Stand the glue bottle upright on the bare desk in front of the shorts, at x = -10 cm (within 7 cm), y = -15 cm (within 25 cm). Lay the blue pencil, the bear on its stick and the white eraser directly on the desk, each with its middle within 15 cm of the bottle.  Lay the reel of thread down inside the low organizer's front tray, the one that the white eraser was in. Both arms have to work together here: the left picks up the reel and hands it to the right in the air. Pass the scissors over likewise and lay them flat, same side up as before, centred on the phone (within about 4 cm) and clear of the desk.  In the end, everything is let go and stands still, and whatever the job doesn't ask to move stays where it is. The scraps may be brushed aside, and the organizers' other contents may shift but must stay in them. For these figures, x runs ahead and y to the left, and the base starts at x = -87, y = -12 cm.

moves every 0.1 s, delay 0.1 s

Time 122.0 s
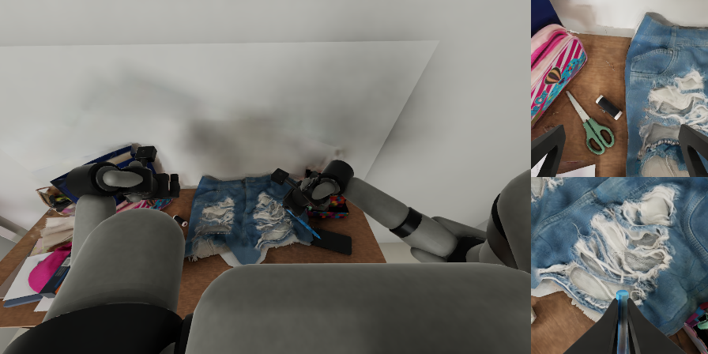C546 R515634343461588526557500582006e593583279 L420611345492580559599501513089e436598250

R508514469498490493495e515479502
R510513469498489493495e515476503
R513512471499489492495
R513512471499490492495
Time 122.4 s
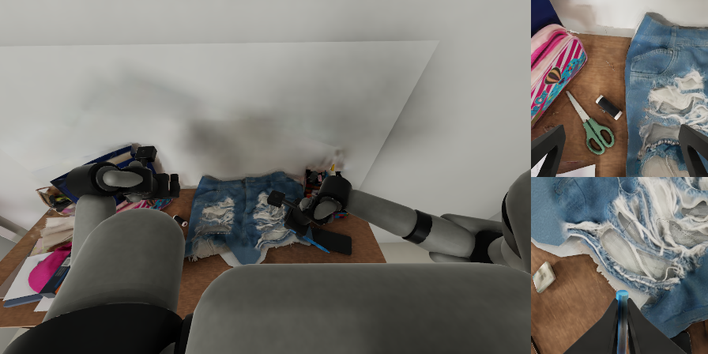C546 R516640330466592517544500590006e597577279 L420611345492580559599501513089e436598250

R509512468498489493495
R508512468498489494495
R509512470499489494495
R510512470499489493495
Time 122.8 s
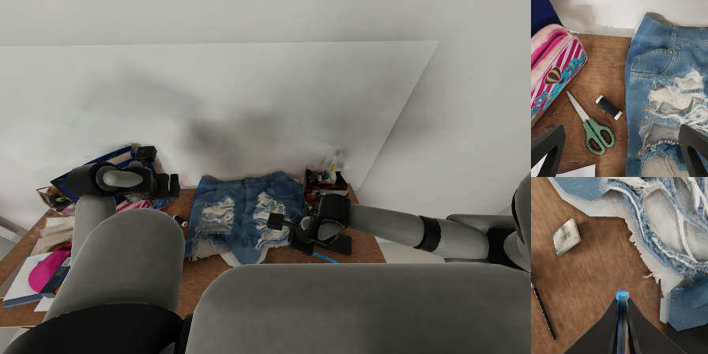C546 R520646315474596510527497596006e600572279 L420611345492580559599501513089e436598250

R509512468498489493495
R509514469498490493495
R510515470498490493495
R509515472498491493495e496494506
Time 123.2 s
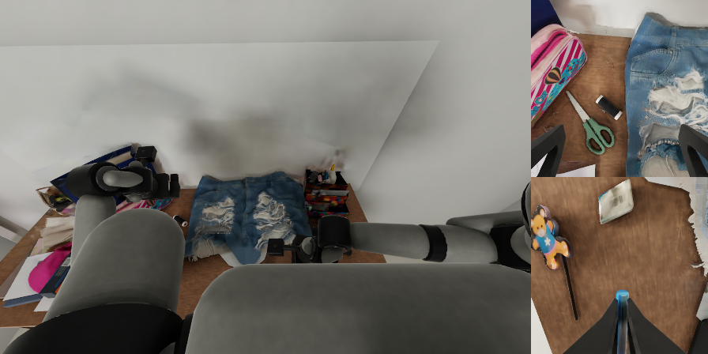C546 R522651303481598505513498599006e600569280 L420611345492580559599501513089e436598250

R505508483499494496495
R502510494501497498495
R502514498501498499495
R501516494
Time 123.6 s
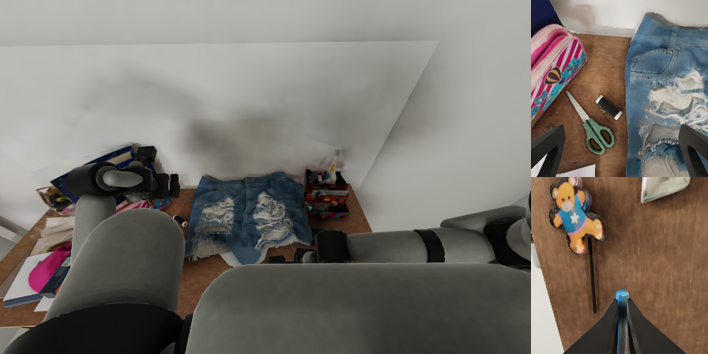C546 R525657295488599501503499600006e599568282 L420611345492580559599501513089e436598250

R500513493499499499495
R499511492
R499509494
R500508494499499500495
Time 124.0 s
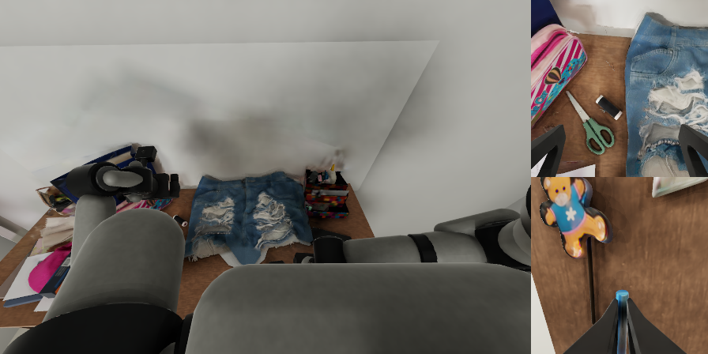C546 R525662294489599501502499600006e597570282 L420611345492580559599501513089e436598250

R500508494
R499507494
R499507494499499500495
R499505495499499500517
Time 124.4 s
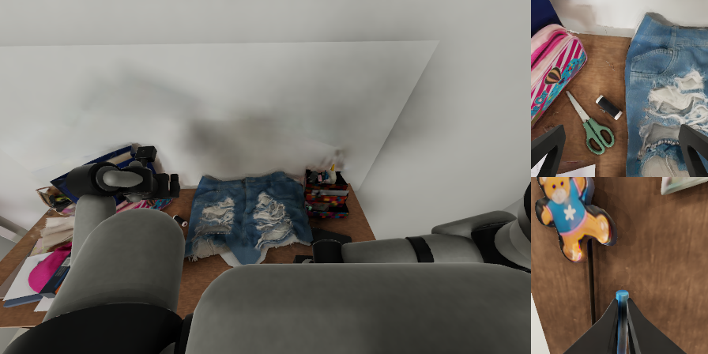C546 R525665293489599501501499600006e596571281 L420611345492580559599501513089e436598250

R499502496499499500517
R499501496499500500513
R500501496
R501501497
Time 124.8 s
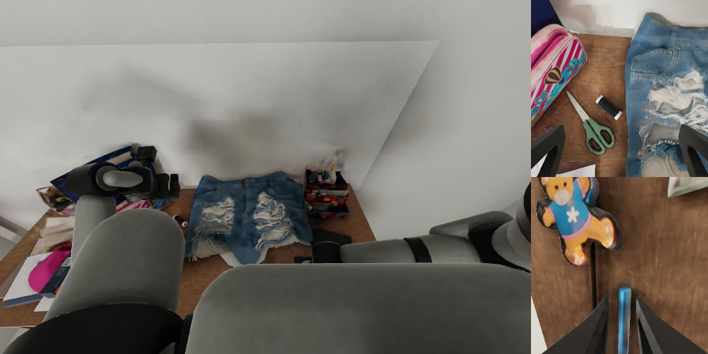C546 R525666293489599501500499600021e596572282 L420611345492580559599501513089e436598250

R501501497
R501500498
R501500498
hold
hold
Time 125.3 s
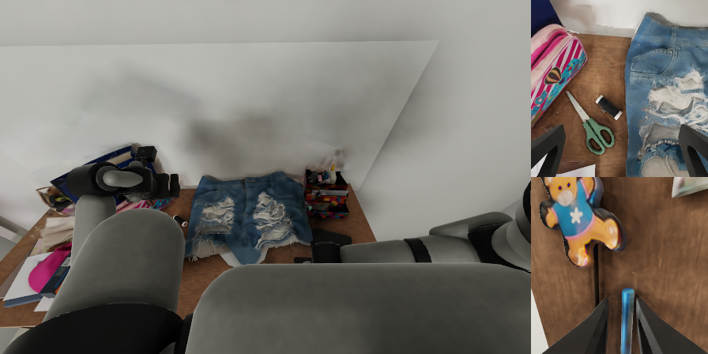C546 R525666292489599500500500600021e596572281 L420611345492580559599501513089e436598250

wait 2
R500487500
R500474500
R500465518503505502506
R505466537506511503506
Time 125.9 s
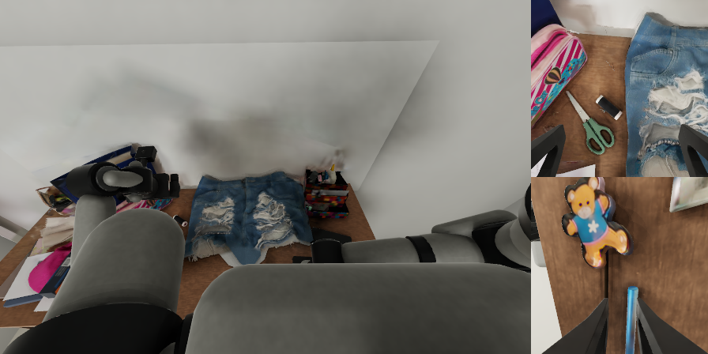C546 R523661291488599499499501600021e597571282 L420611345492580559599501513089e436598250

R507475545507513502511
R506486536505512502509
R504491530504512503505
R504491529503512503508
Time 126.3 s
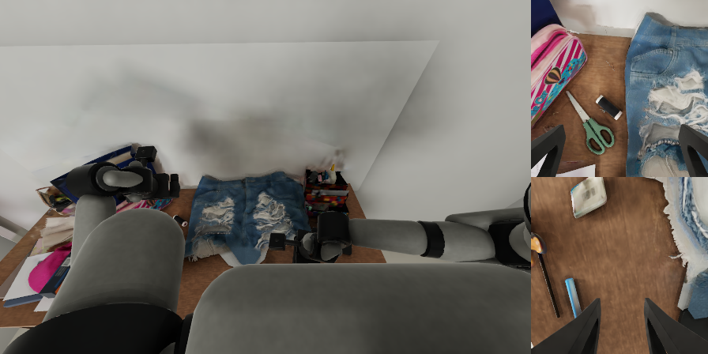C546 R524650310483598512518492598034e600569281 L420611345492580559599501513089e436598250

R503490531504512503508
R503490532505511503505
R504490530504511504507e501504498
R506490530504511505506
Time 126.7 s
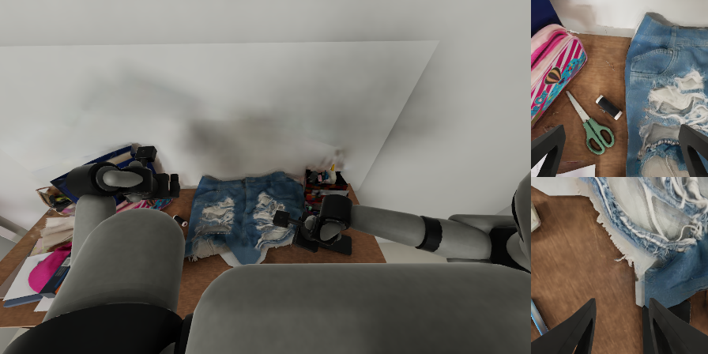C546 R526646323481596521535487593042e601572279 L420611345492580559599501513089e436598250

R507490532505511504500
R510491530505511504500
R512491529505511505500
R511490529505511505500
